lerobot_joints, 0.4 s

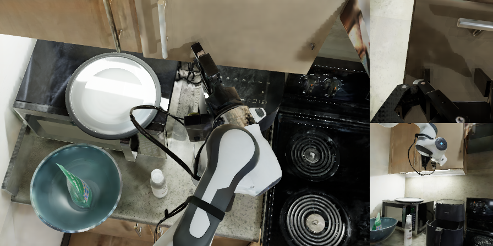R joints -68 -14 52 -109 113 130 -22, 704 -1 650, 87 50 3, -9 9 99, 64. Camera 162 -20 1532, 38 3 -92, 9 -100 0
{"j1.pos": -67.8, "j2.pos": -14.2, "j3.pos": 51.9, "j4.pos": -109.1, "j5.pos": 112.7, "j6.pos": 130.1, "j7.pos": -22.0, "grip.pos": 73}

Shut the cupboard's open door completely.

{"j1.pos": -68.9, "j2.pos": -9.6, "j3.pos": 53.2, "j4.pos": -107.3, "j5.pos": 111.3, "j6.pos": 132.1, "j7.pos": -22.0, "grip.pos": 73}
